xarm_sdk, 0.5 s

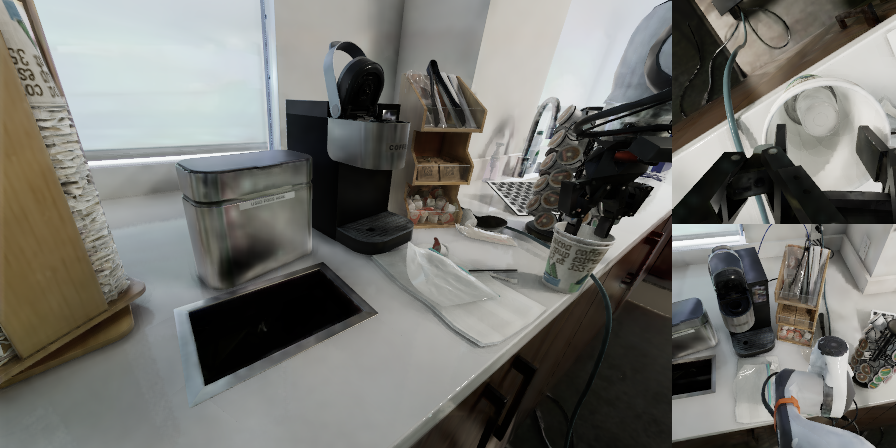R 369 -158 124, -2 0 -100, 57 82 -1, 54. Camera 270 487 329, 74 -53 -42, -57 -82 4
arm.set_servo_cartesian([369.3, -158.3, 123.8, -179.4, -1.1, 145.0])
arm.set_gripper_position(522)

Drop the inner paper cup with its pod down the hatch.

arm.set_servo_cartesian([369.4, -156.3, 104.7, -180.1, 0.0, 144.9])
arm.set_gripper_position(523)
